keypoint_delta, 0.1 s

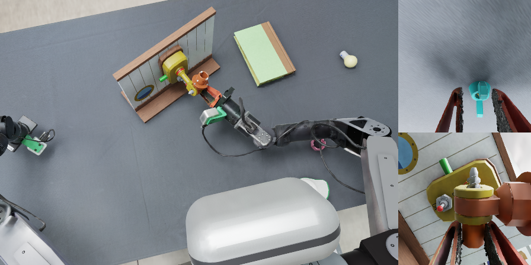R 12 854 372, -76 -9 64, 33 -91 27, 18. L -571 1005 267, -22 96 16, -56 0 -83, 25. Camera 1029, 0 96 27, 100 0 0

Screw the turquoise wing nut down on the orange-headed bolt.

R500500500506484505495516496 L500500500502501504497501496
